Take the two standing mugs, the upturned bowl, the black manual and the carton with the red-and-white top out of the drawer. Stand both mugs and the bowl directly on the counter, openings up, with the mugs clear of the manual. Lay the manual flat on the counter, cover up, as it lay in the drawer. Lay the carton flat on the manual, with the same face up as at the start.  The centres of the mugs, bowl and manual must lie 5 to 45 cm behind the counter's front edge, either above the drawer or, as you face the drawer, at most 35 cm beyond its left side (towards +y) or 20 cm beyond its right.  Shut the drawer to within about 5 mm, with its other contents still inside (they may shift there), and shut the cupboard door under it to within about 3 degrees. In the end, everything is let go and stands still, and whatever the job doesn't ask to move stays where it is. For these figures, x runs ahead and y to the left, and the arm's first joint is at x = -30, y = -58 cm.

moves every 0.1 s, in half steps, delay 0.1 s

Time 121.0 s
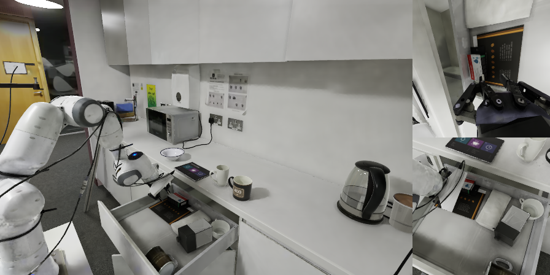C518 R445673506533589532436546438049e383534435

hold
hold
hold
hold
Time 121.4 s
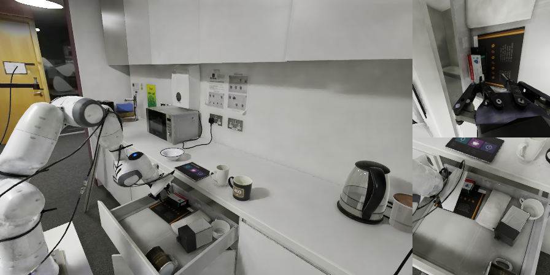C518 R446673505533589532437546437049e383535435

hold
R515518516
R531536531
R530536529
R534542534
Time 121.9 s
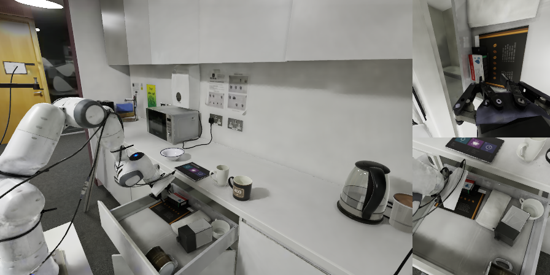C518 R448675508534588532438547437049e384537437

R534540534
R527530531
R526528529
R523524528500502506500
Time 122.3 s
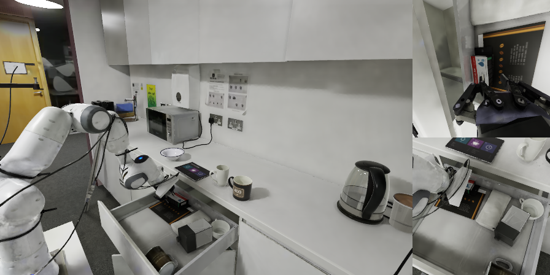C518 R453680512535588532438547437049e386543440

R520522525500502506500
R516522520500502506500
R512524515
R508522510
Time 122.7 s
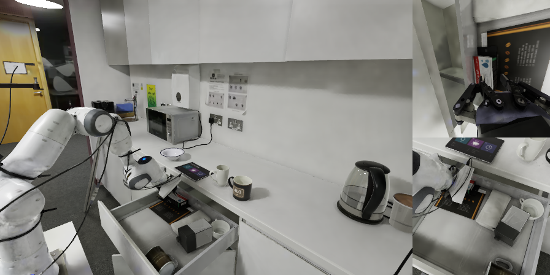C518 R455682515535588532438547437049e387546442

R505522507
R503522503
R503522501
R503522501
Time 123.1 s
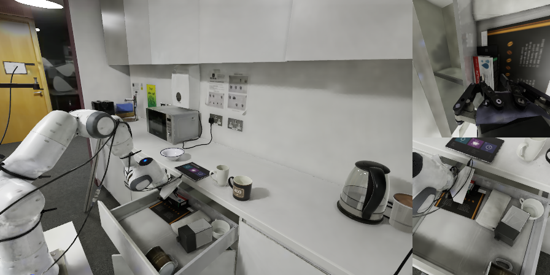C518 R455685515535588532438547437049e388548443

R503516501
R501512504
R501508502
R499508503
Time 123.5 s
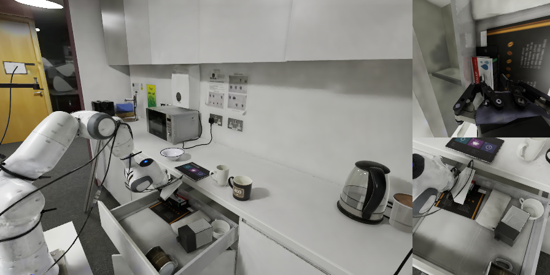C518 R456686515535588532438547437049e389549444

R498508501
R498508501
R498508501
R498506501
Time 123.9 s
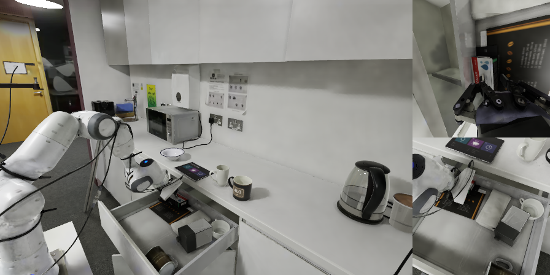C518 R456686515534588532437547438049e389549444

R498506501
R497506499
R497504499
R497504499
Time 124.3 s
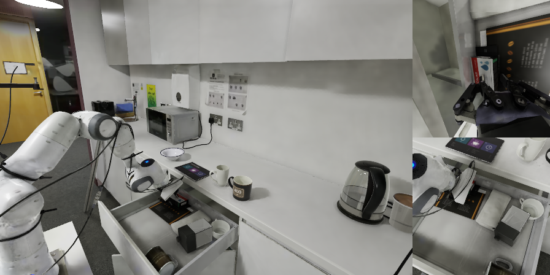C518 R456686516533589532436546438049e390549443

R497504499
R497504499
R497504499
R497504499
R497504499
R490504491
R481504484
R474506476
R467506470
R453506456
R440506443
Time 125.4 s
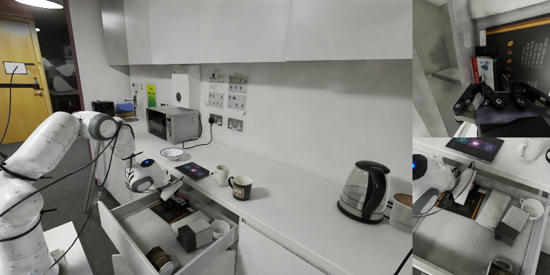C518 R456687515533588533437547439050e391549443

R430506433
R424506424
R421506416
R420506413494500502500
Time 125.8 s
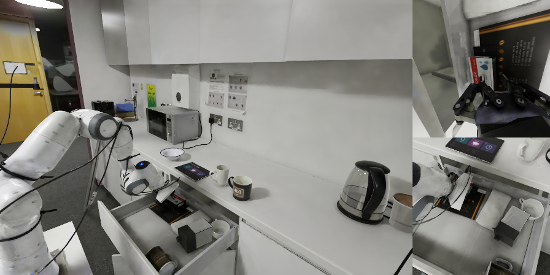C518 R450687511534588534437548439050e391547441

R421506410494500502500
R421506410494500502500
R421506410495502504500
R423506409493502505500
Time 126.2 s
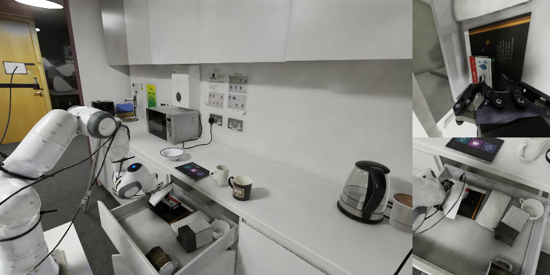C518 R442687505535587534437549439050e391544439

R423506409493500505500
R424506407493500505500
R430494411494500502500
R436482415494500502500
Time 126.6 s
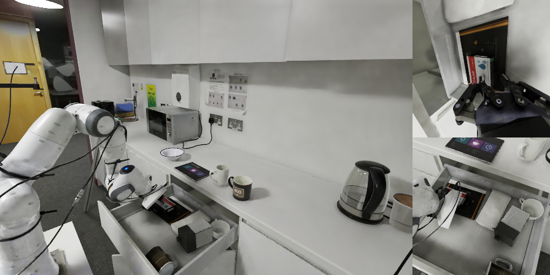C518 R435687498534588534437548439050e391542437

R454470434488498509509
R472458455482494513509e445428463
R499458481474490521517e435432469
R523456504468486523509
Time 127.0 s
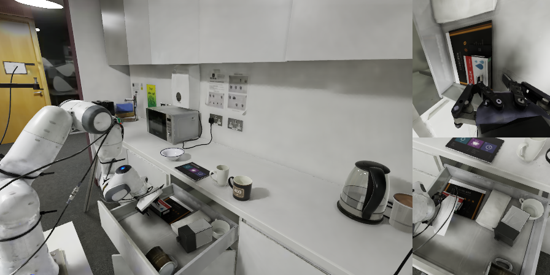C518 R430687493526592528436538434060e388538435

R535458519466486523518
R540460532474486521510
R537466535479488517508
R526474524486490509500e482500509
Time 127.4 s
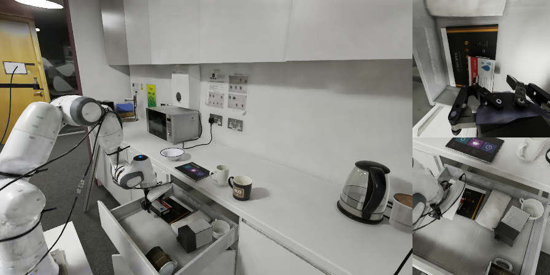C518 R434684495511599513436517425078e382534435

R527480520489492506509
R522486519489490504510
R519488523489490506509
R522488524491490505500
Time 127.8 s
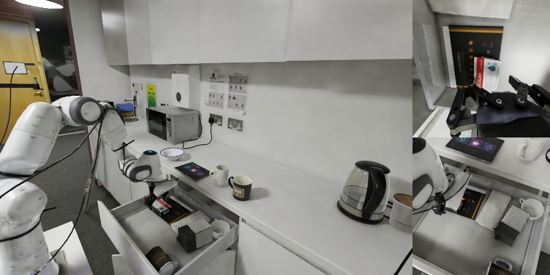C518 R437683497505600506438507422088e382535436

R524486525491490505500
R526486524491490505500
R523486521495490504500
R520486518498492501500
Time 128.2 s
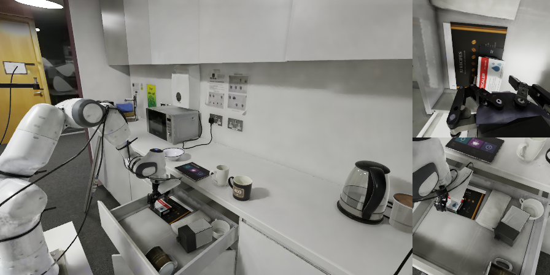C518 R439683499500600500439500420088e383537438

R514486514501494497500
R511486511
R510484509
R510482509
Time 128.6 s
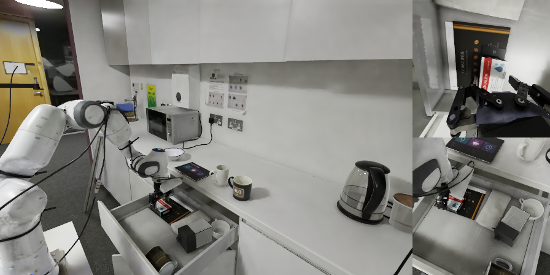C518 R439684499500600499440499420088e383538438

R507482508
R502486506
R496490501
R496492500
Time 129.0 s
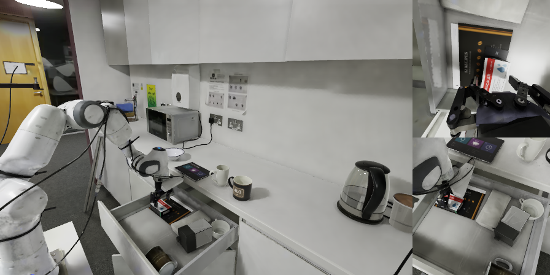C518 R441682501501600500442501419088e383538439

R495494498
R497494497
R496496495
R495498493
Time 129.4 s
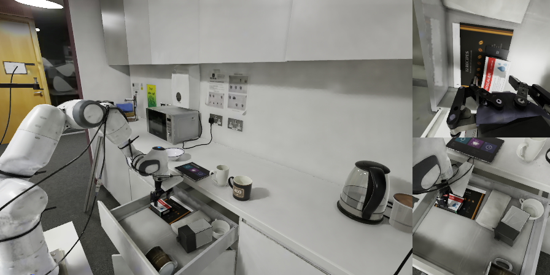C518 R441682501501600500442501419088e382538438

R495500493
R494500496
hold
hold
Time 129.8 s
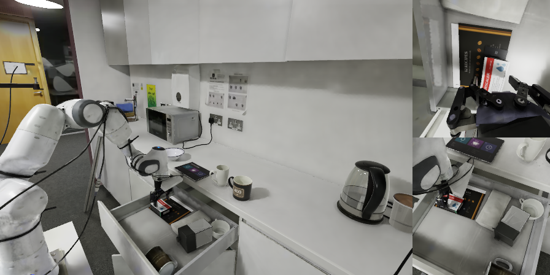C518 R440682500501600500442501419088e382537438

hold
hold
hold
R496512500500514500500
R492524495500530500500
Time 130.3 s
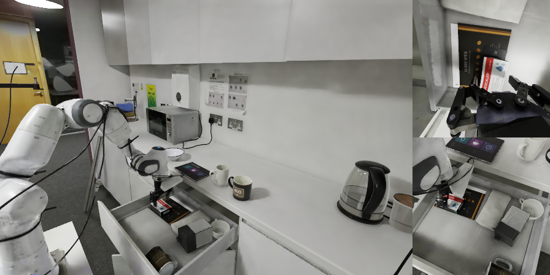C518 R440682500500600500441501419088e382537438

R492532497500528500500
R499538498499520498500
R505534502499512496500
R510534505500508496500
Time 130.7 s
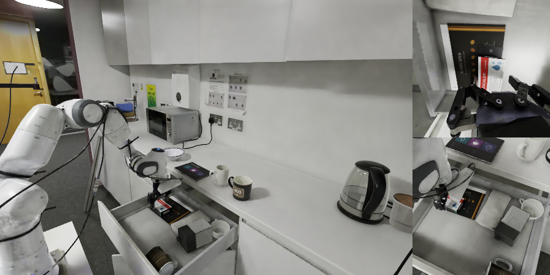C518 R438684499498600500434499425088e382538439

R512534508500506496500
R511536511500506496500
R511534511500506496500
R509530514500506496500
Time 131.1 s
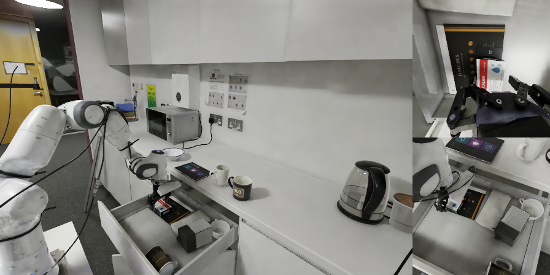C518 R438687498499600500433499426088e382539440

R508528516500504496500
R508524516
R508520516
R508518516
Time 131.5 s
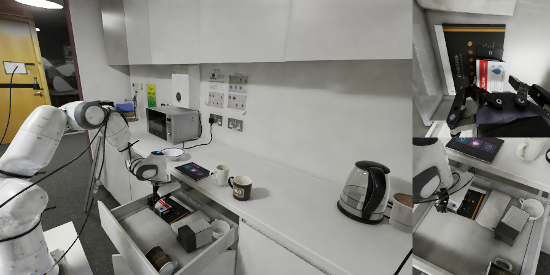C518 R438687498499600500433499425088e382540440

R508516516
R510516515
R510514515
R509512514501504497460
R509510514501504497460
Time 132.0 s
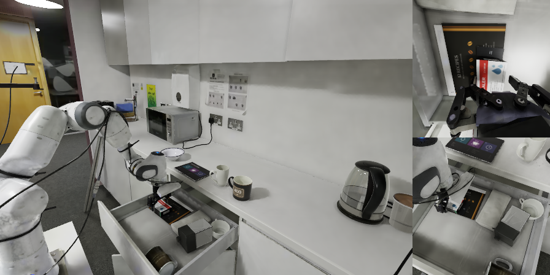C518 R438688498500600500433500426086e382540440

R507510512501504497460
R505508507500502500460
R503508503500500500460
R503508501500500500460
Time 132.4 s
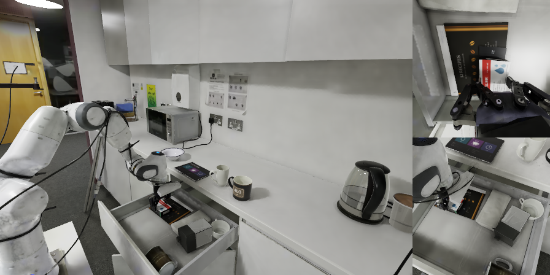C518 R439688500501600501432501427066e383541441

R503508501500500500460
R502508499
R502508499
R502508499
R502508499
R502508499
R502508499
R502508499
R502508499
R502508499
R502508499
R502508499
R502508499
R502508499
R502508499
R502508499
R502508499
R502508499
R495464493
R489420487
R488376485
R487336477500500500490
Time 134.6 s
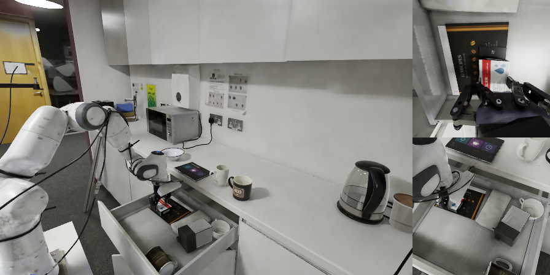C518 R440685501502600502431502427066e381538439

R482356468
R478350459497504503490
R479348455497504503490
R482338453497506503490
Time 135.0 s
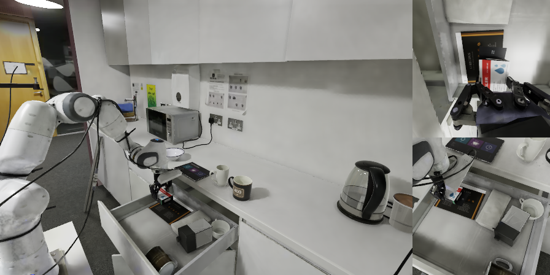C518 R441666502503600503430504428066e377529432

R483326455497506503490
R479366457
R482368458499504503490
R484366459
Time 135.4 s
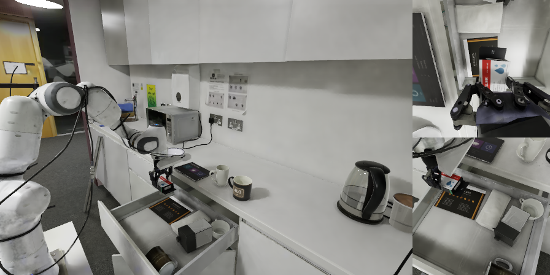C518 R443646502504600504428505431066e374521423

R509366478497504503490
R529366498
R550398520
R563434532
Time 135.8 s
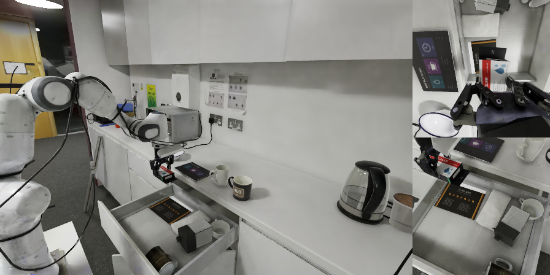C518 R446630503504600505427506432066e373519418

R570468538
R575490546495500504490e546548555
R575500553496498506490e553558561
R576498559498498507490
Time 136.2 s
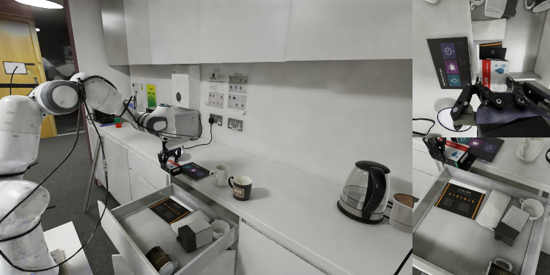C518 R457627510506600503426507433066e377524424

R575494562498496507490
R573488564498494507490
R573486564498494507490
R574486566498494507490
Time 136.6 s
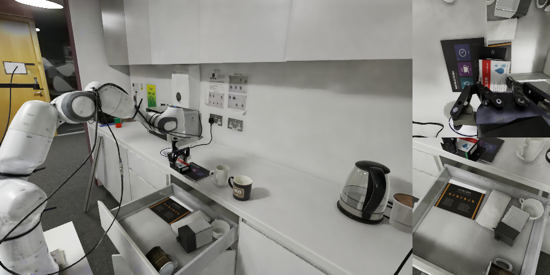C518 R468629519506600503425506434066e385534433

R575488563500494506490
R569488559500494506490
R554488546500494506490
R535498532500492504490
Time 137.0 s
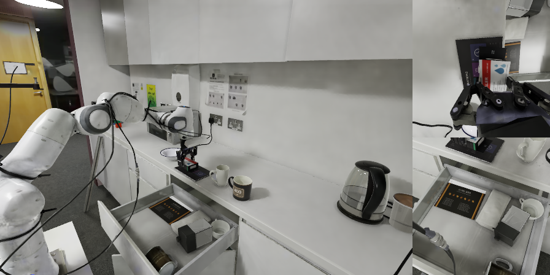C518 R478631528505600502425505435066e393546439

R520506518500492504490
R508510510500492504490
R501502504500494506490
R500496500502494506490
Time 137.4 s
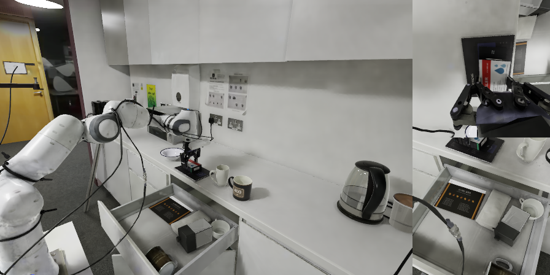C518 R481636530505600501425505434066e396554442

R499490496502494506490
R498488494502494506490
R498488494502494506490
R496494495501494504490
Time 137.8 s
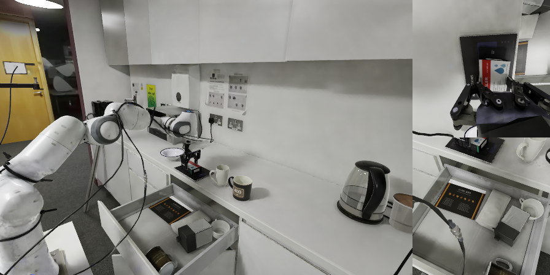C518 R481638530505600502425505434066e397555442

R495500493501494504490
R495500493501494504490
R495500493501494504490
R495500493501494504490
R495500493501494504490
R495500493501494504490
R495500493501496504490
R495500493
R495500493
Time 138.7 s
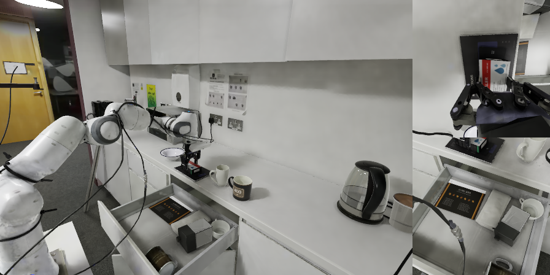C518 R481638530504600502426505433066e397555442

R495500493
R497500493
R497500493
R497500493
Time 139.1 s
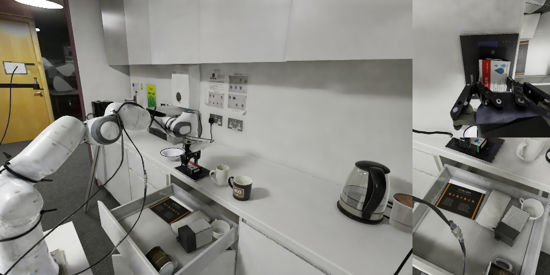C518 R481638531504600503426504433066e397555442

R497500493
R497500493
R497500493500498500523
R497500493500498500523
R497500493498500501523
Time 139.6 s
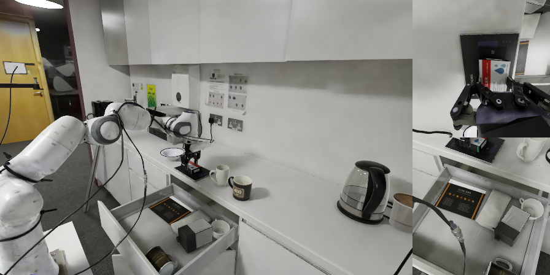C518 R481639530503600503427504432072e397555442

R499494496500502500515
R501482502502502499506
R502480506
R500482504
